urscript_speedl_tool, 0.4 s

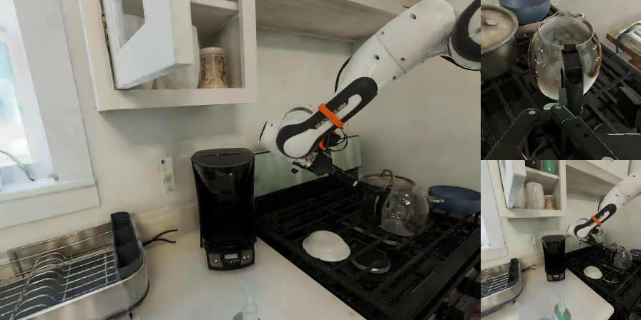R 360 259 718, 85 52 -3, -3 -1 -100, 55. Camera 465, -1 23 97, 100 4 0

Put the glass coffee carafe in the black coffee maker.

speedl(in_tool([0.028, -0.014, 0.129, 0.07, 0.00, -0.04]), a=5)
rq_move(110)
